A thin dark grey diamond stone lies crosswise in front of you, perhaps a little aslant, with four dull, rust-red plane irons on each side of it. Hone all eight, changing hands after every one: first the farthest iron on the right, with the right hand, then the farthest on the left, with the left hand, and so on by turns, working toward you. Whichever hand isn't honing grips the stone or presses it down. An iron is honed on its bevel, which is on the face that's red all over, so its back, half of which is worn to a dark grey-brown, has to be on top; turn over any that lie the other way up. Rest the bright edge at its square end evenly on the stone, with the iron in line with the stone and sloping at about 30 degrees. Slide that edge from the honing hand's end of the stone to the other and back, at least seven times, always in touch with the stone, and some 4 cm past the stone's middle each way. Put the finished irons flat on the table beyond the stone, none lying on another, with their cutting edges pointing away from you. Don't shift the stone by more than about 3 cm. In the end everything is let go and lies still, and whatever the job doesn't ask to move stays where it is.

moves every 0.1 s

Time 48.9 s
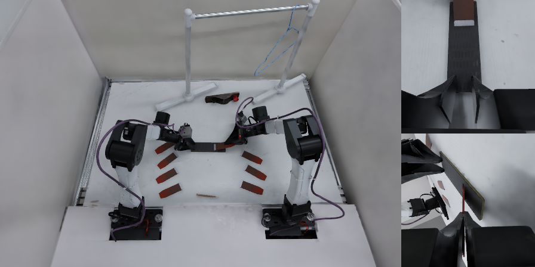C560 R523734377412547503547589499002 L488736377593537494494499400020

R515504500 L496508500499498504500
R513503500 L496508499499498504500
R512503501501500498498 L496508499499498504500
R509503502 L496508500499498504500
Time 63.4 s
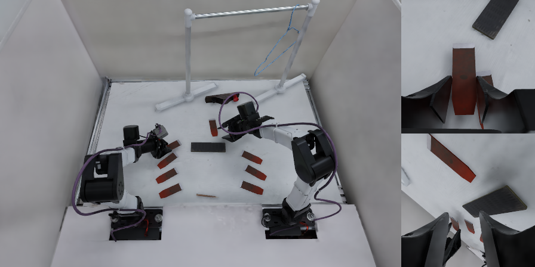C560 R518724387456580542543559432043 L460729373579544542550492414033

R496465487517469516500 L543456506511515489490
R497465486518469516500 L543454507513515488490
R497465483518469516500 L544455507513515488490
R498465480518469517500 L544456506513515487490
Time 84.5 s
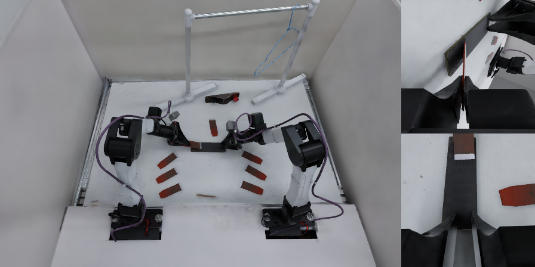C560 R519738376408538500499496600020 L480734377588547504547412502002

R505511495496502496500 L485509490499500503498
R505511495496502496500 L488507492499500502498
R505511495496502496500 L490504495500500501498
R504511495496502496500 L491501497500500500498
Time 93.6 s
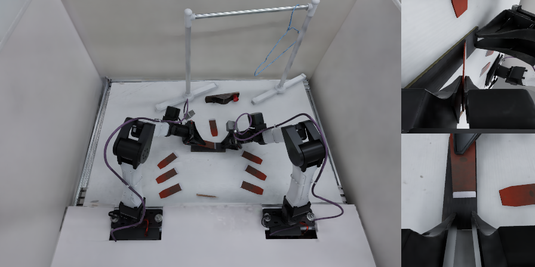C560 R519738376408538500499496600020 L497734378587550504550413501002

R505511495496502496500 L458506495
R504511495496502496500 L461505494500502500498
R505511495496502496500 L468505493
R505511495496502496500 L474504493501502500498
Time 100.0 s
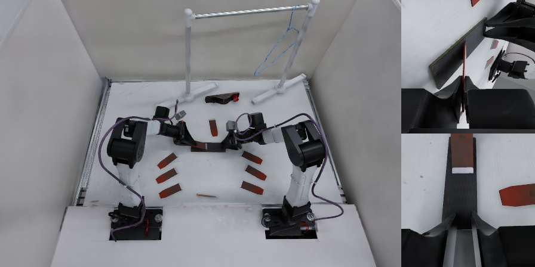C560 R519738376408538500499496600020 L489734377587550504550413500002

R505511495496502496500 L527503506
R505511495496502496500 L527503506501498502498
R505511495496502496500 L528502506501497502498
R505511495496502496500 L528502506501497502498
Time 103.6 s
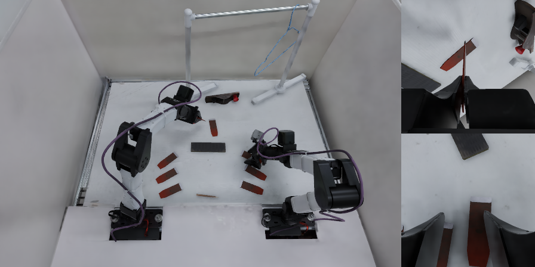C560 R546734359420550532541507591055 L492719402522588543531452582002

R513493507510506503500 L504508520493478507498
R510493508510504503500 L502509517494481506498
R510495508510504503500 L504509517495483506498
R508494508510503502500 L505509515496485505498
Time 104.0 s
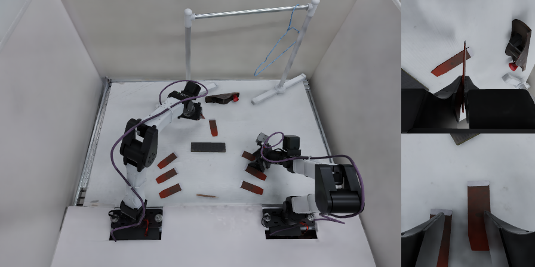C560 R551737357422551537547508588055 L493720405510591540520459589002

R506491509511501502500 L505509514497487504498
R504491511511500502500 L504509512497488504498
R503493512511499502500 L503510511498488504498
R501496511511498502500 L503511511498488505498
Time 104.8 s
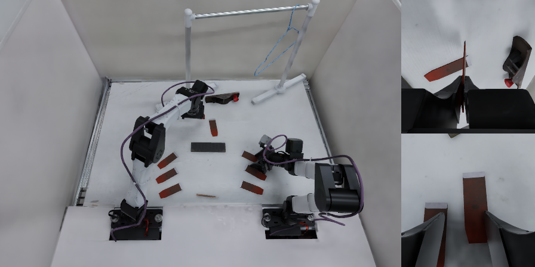C560 R554738357423550541550506587055 L494722407499594535509466593002

R498494509509497502500 L502505509501496501498
R498494509508497502500 L503504510502497501498
R498494509508497502500 L503505508502497501498
R498493508508498501500 L502505505
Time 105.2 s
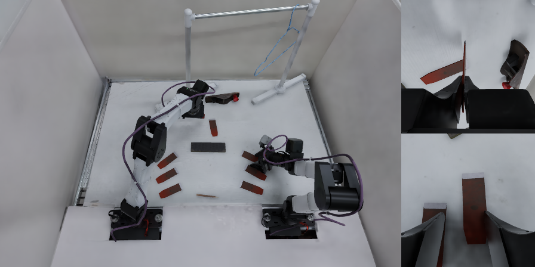C560 R554738358423548541549504587055 L494724408497594535506465594002

R498493507507498501500 L503501503
R498494506506498501500 L503498503
R498494505504499501500 L502497503
R498495503503499501500 L501498502
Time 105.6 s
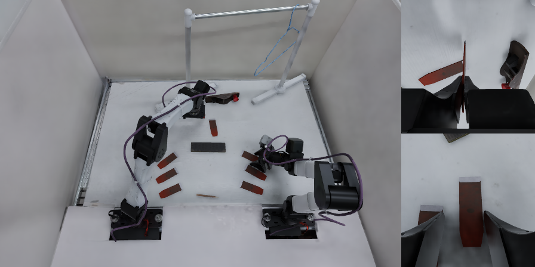C560 R553737359422546543548500588055 L494724409496593536506465593002

R498497502
R498498500
hold
hold
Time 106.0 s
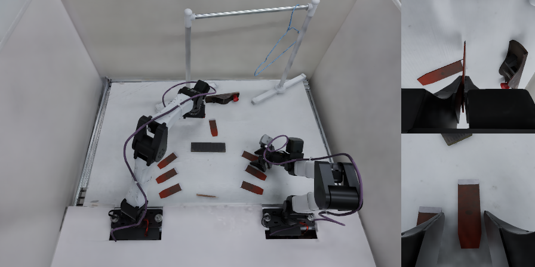C560 R553737360422545543548499588055 L494724409496593536506464593002

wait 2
R504503503 L500505499
R507506506499499500500 L499511499
R506508506 L499513499
R505509506 L498516497
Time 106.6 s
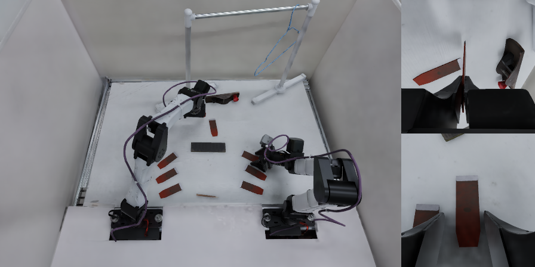C560 R554739360421545542548501588055 L495724410497592538505462592002

R502506504 L497516495497501501540
R502506504 L497514494497501501540
R502508503 L496513494497501501536
R503509503 L496514493496501502505
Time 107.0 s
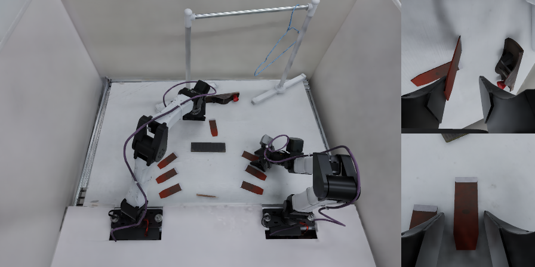C560 R554739361420543541546499589055 L495724411498592539505461592042

R503510501 L496519489496501502500
R504511500498501498500 L495524485496501502500
R504512499497502498493 L495525474496501502500
R504512498497502497493 L497517467
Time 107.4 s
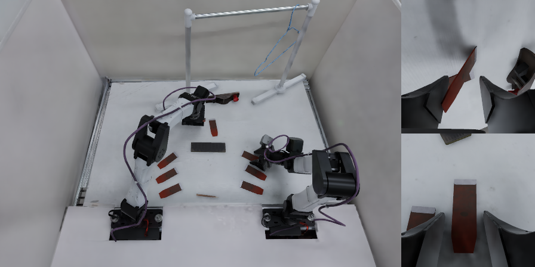C560 R553739362419541541544498590052 L493733406495594534507467594043

R505512498496502497492 L500506463500502499500
R506512498496503496500 L502491464504504497500
R506512498496503496460 L503481470507503496500
R506512498496503496460 L503481473506503496500
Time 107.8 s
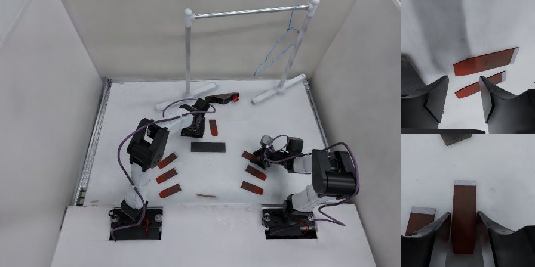C560 R553739362418541541544498590036 L493736393496594533511468594043

R506512498496503496463 L503481483507507494500
R505511497496503496467 L501483491508511493500
R505496497496503496467 L499479496510516490500
R505481497496503496467 L501474497511520488500
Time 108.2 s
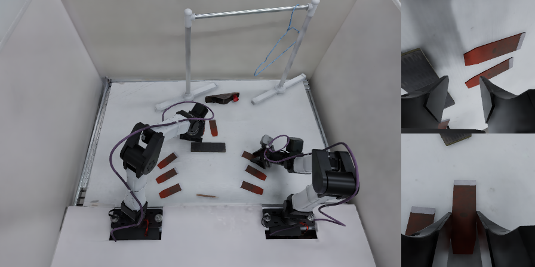C560 R554739361419542541545499589034 L493734389504593538518462591043

R505479497496503496490 L501474499510518489500
R501475500498501498490 L501472499511520489500
R496478502 L502472496511522488500
R487478502499497502490 L500474491511525488500
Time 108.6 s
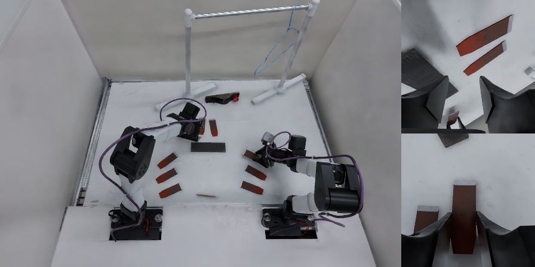C560 R555734361422546542547500588034 L492730389518588543528453584043

R480472505501495504490 L499471490512527487500
R471468507503492506490 L500469489514528486500
R468467509504490508490 L501469487514529485500
R466468509504490509490 L501470485515530485500
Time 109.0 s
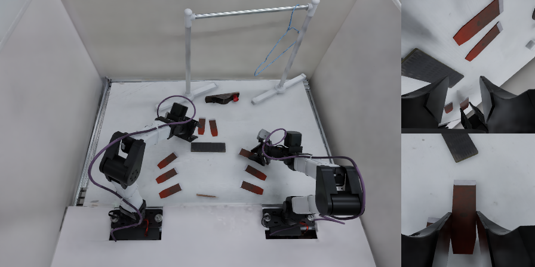C560 R548730361418544537541501591034 L489725387536581545539443572043

R464467510505489510490 L502470485515530485500
R462467511505488511490 L502470484515531485500
R461467511505488512490 L502470482515531485500
R460467512506488512490 L501470480516531485500
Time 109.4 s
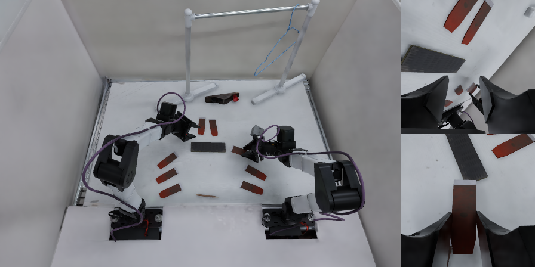C560 R539725363413539529533503594034 L488720385555572542546432556043

R459467511507487513490 L500471478516531484500
R459467511507487513490 L500471476516531484500
R459466511507487513490 L500470476516531484500
R459466511508487513490 L500471474516531484500
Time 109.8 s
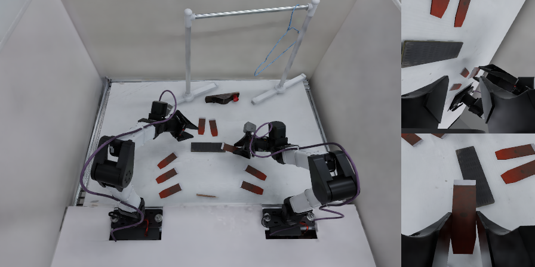C560 R529722364407531521523504597034 L486715382572561534549421537043

R458465510508487513490 L499471473516531484500
R459466509508487513490 L499472472516531484500
R461467508507487512490 L498473472514530484500
R470470507507489510490 L500476477511525486500
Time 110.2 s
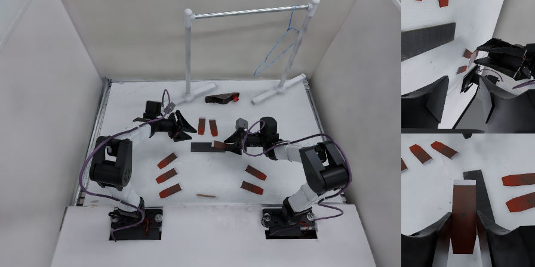C560 R518718367404523512513503599034 L485711377584549523546413516043

R473472506507490509490 L501478481509521488500
R477474504506491509490 L502482483507517489500
R477476503506492508490 L501485483505515490500
R479478502505492508490 L501485485504512491500
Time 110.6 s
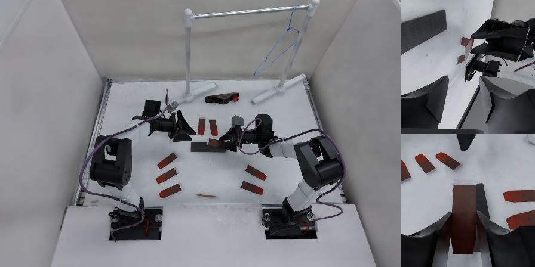C560 R513715368402519507508502600034 L486708374589543514543410505043

R482478502506493507490 L500486488503511492500
R483478503506493507490 L502487491502508492500
R484479503506493506490 L503488493502507493500
R483479502506493507490 L504489494501505493500
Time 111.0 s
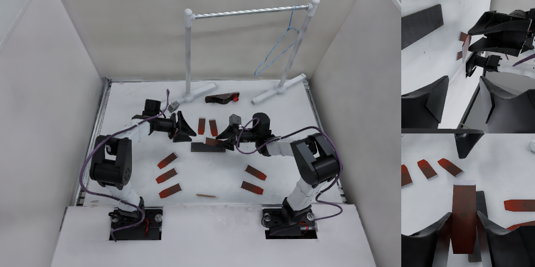C560 R510714369401516504504501600034 L486707372590541511541409501043

R484480501505493506490 L505490494501505494500
R487482500505494506490 L504490495501504494500
R490482501505495505490 L503490495501504494500
R492483501505496504490 L503491495501504494500
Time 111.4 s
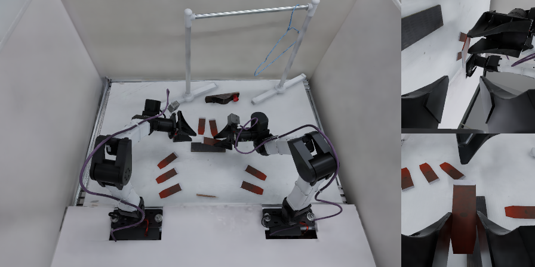C560 R508713369401514502502500600034 L486707373591541511541409501043

R493484501504496504490 L503491495500504494500
R493484501504496503490 L503491495500504494500
R493485500504496503490 L503491494500504494500
R494487500504497503490 L503492495500504495500
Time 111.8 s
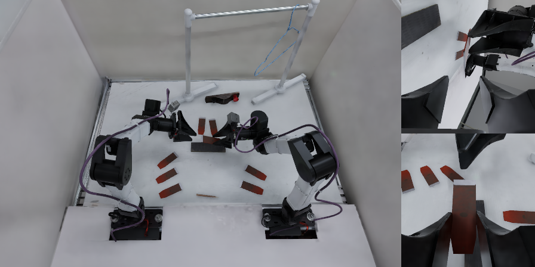C560 R507711369401512500500498600034 L486706372592539510539408500043

R497492499502498502490 L502493496500503496500
R499496499 L501496497500502497500
R500498500 L501498498
hold
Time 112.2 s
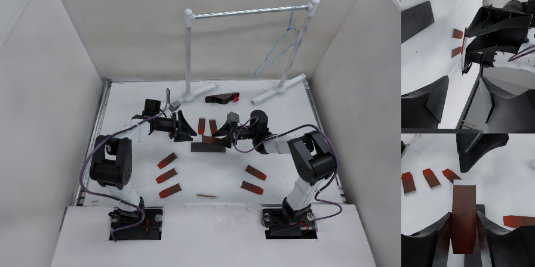C560 R506709369401510498498497600034 L487705371593536508536407499043

hold
hold
hold
L507514500497498503500
L515527501495497505500
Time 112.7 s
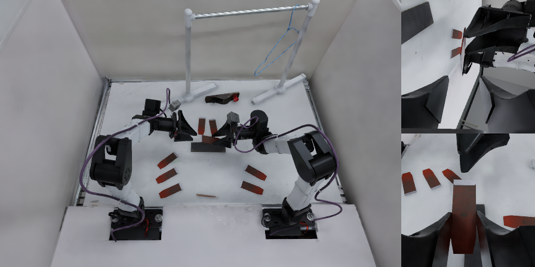C560 R506709369401510498498497600034 L488705372593535508535406498043

L522539501493496507500
L524540502493495507500
L522532506496494507500
L515504509502496502482
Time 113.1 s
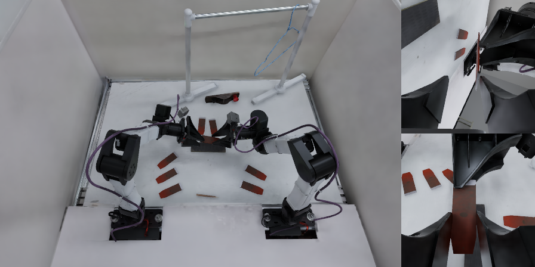C560 R506709369401510498498497600034 L495714370592539505539408504041

L510482511507498497482
L504481509506498497487
L501485509506498499500
L501486507505498499474
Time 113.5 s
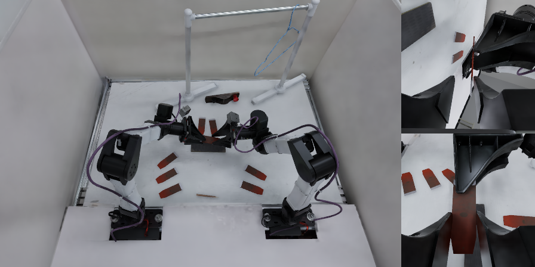C560 R506709369401511498498498600034 L497712371593537505537407503021

L501487506505499499474
L500488507505498500483
R501498501 L498495507504497502500
R501498501 L498495507503497502500
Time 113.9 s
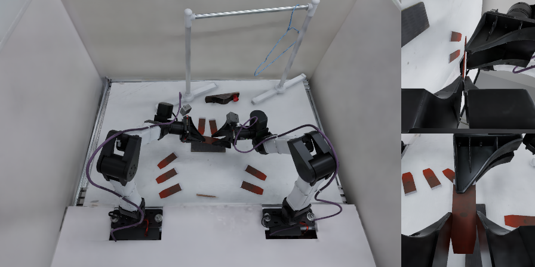C560 R506710368401511498498498600034 L498710370594535505535406501002

R501498501 L499495507503497502500
L499496506503498502498
L500498505502498502498
R501501499494500500531 L500499504507499499498
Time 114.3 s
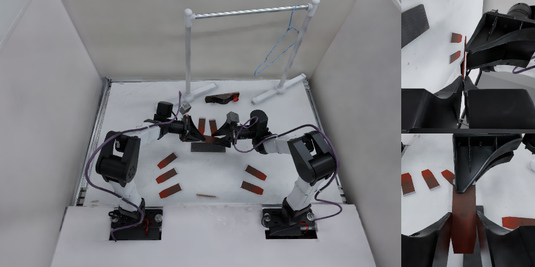C560 R506709369401510499498496600034 L498709371593536506536407500002

R501502498488500501531 L500500503512500496498
R502503499480500502530 L500501503518501493498
R503503500476500503500 L499502496521503490498
R504506502472500503500 L499503493522505489498
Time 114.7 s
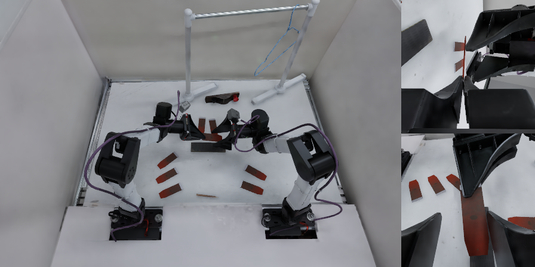C560 R506707369400507498498509600064 L498710373594532513534407486002

R504509501470500502500 L498501493524506488498
R503508501470500502500 L499498493526507487498
R503508500469499503500 L499497492527508486498
R504510498468499503500 L498498492528508486498
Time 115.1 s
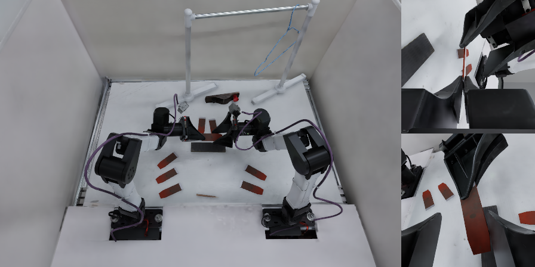C560 R507707370400503497498531595064 L498709374596520518526410465002

R504512497466498502500 L498500492527508486498
R504510498467499502500 L497505490526508487498
R504506500469500503500 L498507487524509488498
R503505502472500503488 L498506485522509489498
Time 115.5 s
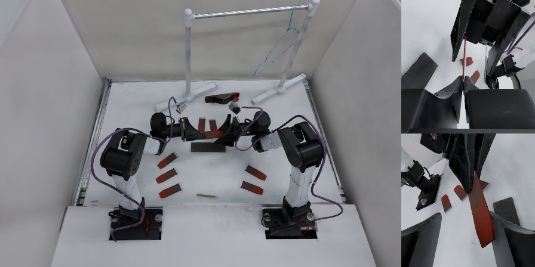C560 R507708369400500496496554584064 L498709375598506519516418445002

R503505502474501502488 L497505484521509490498
R502504501482501501471 L496505484515507493498
R502504501488501501479 L496506484509506496498
R502505502492501500484 L496508484503505499498
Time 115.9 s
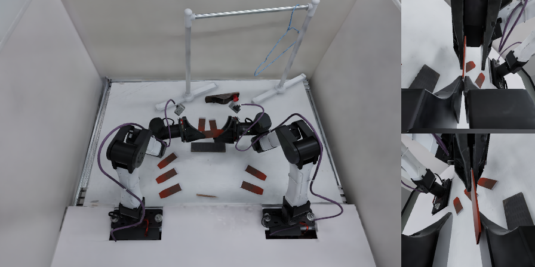C560 R508707369400497495494567574033 L498707375599494516507429430002

R501507503494501500500 L496511485499505500498
R501509503495501499500 L496514485497505501498
R501510503496501499500 L496515486496504501498
R501510502496501499500 L497515488496504502498
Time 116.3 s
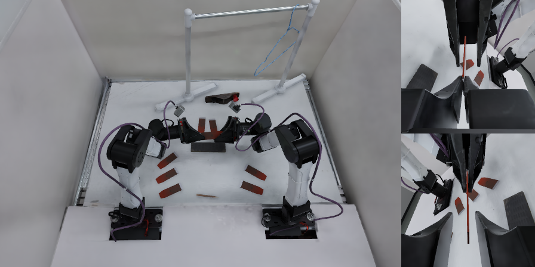C560 R508708369400497495494569572032 L498708373599494513505430429002

R501507502497501499500 L498511492496502501498
R500503501 L499506497
L500502499
hold
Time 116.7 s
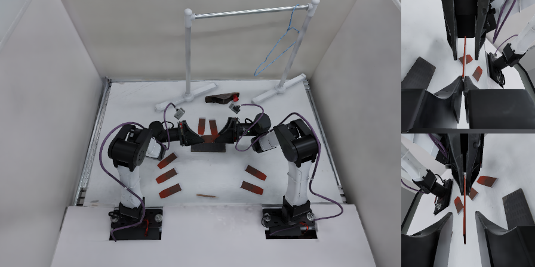C560 R508709369400497495495571571032 L497710371599495512504428430002

R500500501500501500468
R500500501500501500468
R500500501500501500478
hold
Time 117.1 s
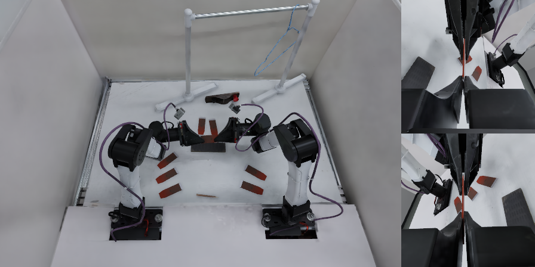C560 R508709369400497496495571570002 L497710371599495511504428430002

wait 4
L500500501500500501514
L500500501500500501514
L500500501500500500513
L500498501
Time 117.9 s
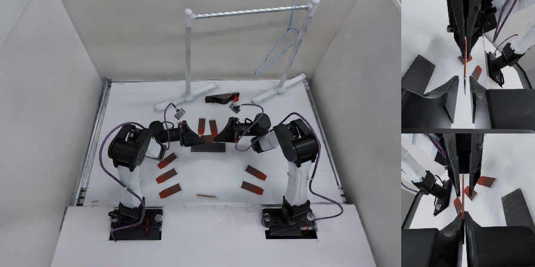C560 R508709370400497496496571570002 L497711371599496511505427432015

L500497501
L500497501
L500497501
L491498500502500500511
L482499499502500500511
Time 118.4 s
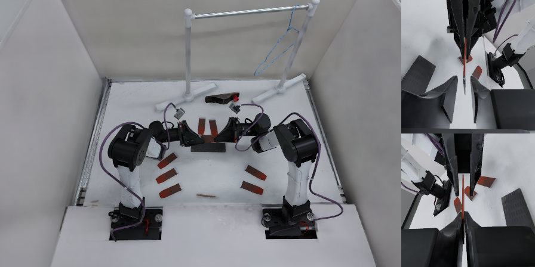C560 R508709370400497497496571570002 L497710372599495512505428431021

R504500500495501497498 L479501498506502503500
R507501501489504494498 L480503495511505507495
R510507504483506490498 L486509494517509511494
R511511507480508487498 L488514495521512514495
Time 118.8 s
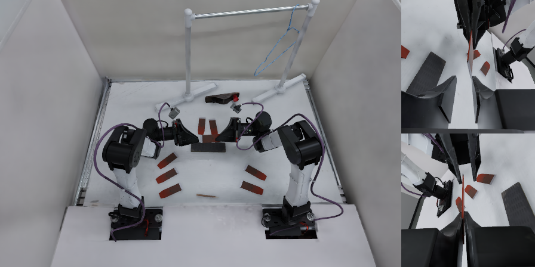C560 R510709370400502500502577564002 L491711373599500512509436424020

R508519509478508485498 L490522499522512515500
R505526510475508484498 L491528503522513516500
R501527510475508484498 L494531502522513516500
R500526509475508484498 L495531499521514516500
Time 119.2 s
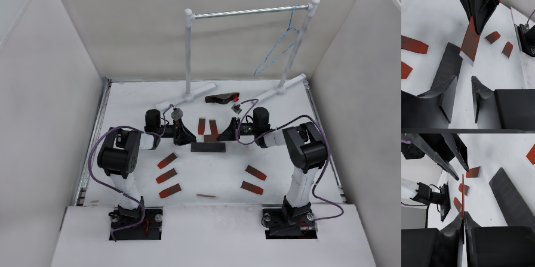C560 R512716374402517508519588544002 L489718377599513506511456411020

R499525507476508484498 L495530497522514516500
R498523505477507485498 L497529496521513515500
R498517503482505489498 L497526493514510512500
R497516500484503491498 L499526492510509511500
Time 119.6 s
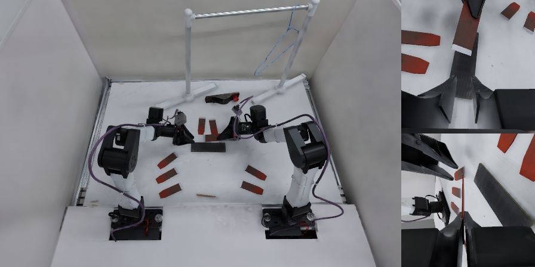C560 R513721377406531513533591525002 L487722379597525502508477403020

R496516497485502492498 L501522493508508509500
R495515497486501493498 L503517496508508507500
R494515496486501494498 L504514497508507506500
R494513496488500495498 L504511497506506504500
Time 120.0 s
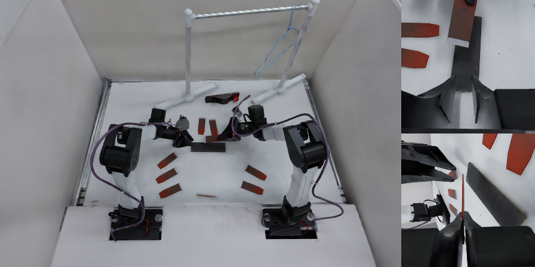C560 R513724378409540514541590514002 L486728378594535500505489401020

R494512495487500495498 L504510497506506505500
R494511496486501495498 L504510497507506505500
R494510496486501495498 L504510497507506506500
R494509495488500497498 L505507497504506504500
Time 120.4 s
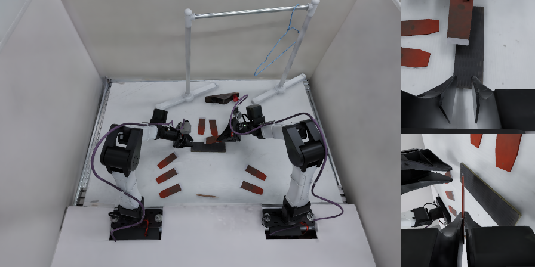C560 R513727379412546513547588505002 L486731378591540501502498400020

R494507494491499498498 L505505496501505502500
R494504494493498500498 L505502496499504500500
R493502494495498500498 L505501496498503499500
R493501495496497501498 L505500495497503499500
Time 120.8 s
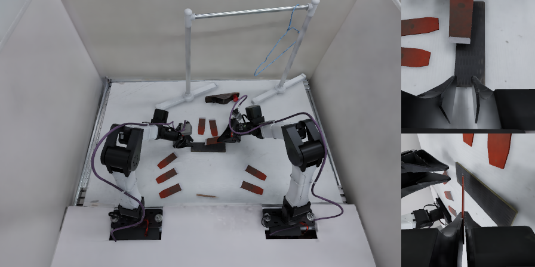C560 R513728378413548513549587501002 L486732379591542501500501400020

R493501495496497501498 L505500495496503498500
R494500496497497502498 L505500495497502498500
R496500496497498502498 L504499496497502498500
R498499496498498502498 L503498496498501498500
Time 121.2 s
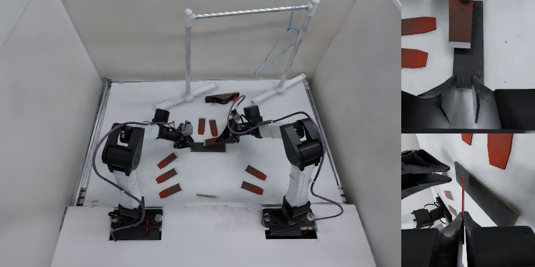C560 R512729378413549510549587499002 L487733378590543499499499400020

R498497497 L503497497
R499497498 L502497498
R499498499 L502497499
L501498499
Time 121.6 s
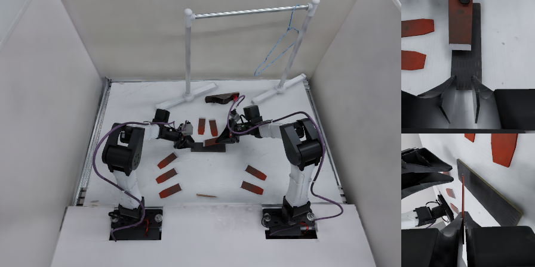C560 R511728377412547509548588499002 L487732378591542498498499400020

hold
hold
hold
hold
